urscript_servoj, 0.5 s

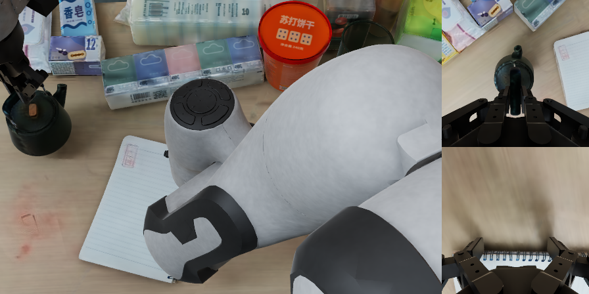R joints 23 24 8 -138 -12 162 98, 416 17 12, 2 1 -100, -98 19 -1, 85. L joints -9 3 12 -134 0 138 -14, 510 279 178, 1 1 -100, -48 -88 -1, 15. Camera 89 -28 898, 44 3 -90, 7 -100 0
servoj([0.3948, 0.4260, 0.1467, -2.4025, -0.2073, 2.8335, 1.7054]) # right
rq_move(1) # right
servoj([-0.1504, 0.0569, 0.2015, -2.3409, 0.0035, 2.4056, -0.2386]) # left
rq_move(211) # left

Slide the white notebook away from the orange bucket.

servoj([0.5328, 0.5173, 0.1732, -2.2191, -0.2120, 2.7166, 1.7923]) # right
rq_move(0) # right
servoj([-0.1470, 0.0957, 0.2186, -2.2881, -0.0281, 2.3823, -0.6192]) # left
rq_move(255) # left
